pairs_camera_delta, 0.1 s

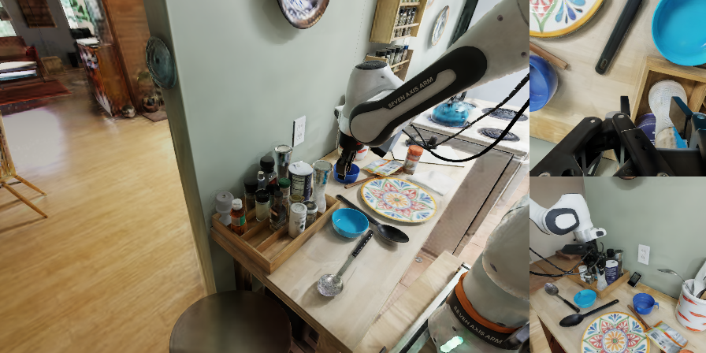R 257 -15 842, 4 70 71, -55 61 -57, 43. Camera 644, 0 -82 -57

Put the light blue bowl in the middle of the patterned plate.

position x=-1 y=+34 z=-27 rotation rx=+2.5 ry=+5.3 rz=+2.2 grip=-1
